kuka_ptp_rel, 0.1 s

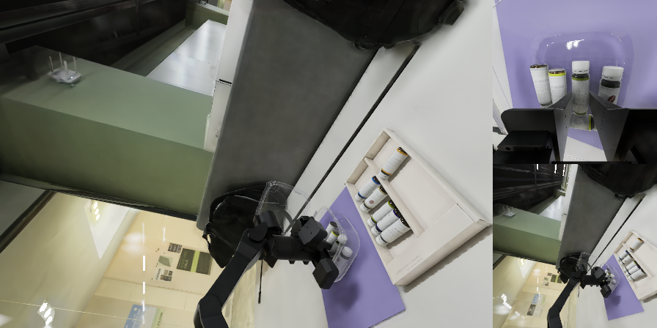R joints 11 157 131 -53 -1 86, 546 108 20, 19 6 -98, -95 -25 -20, 24. Camera 195 -382 390, 78 61 -13, 5 -28 -96

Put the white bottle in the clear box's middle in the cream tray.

PTP_REL {A1 0.00, A2 0.00, A3 -0.06, A4 0.02, A5 0.00, A6 0.00}
GRIP(25.4)
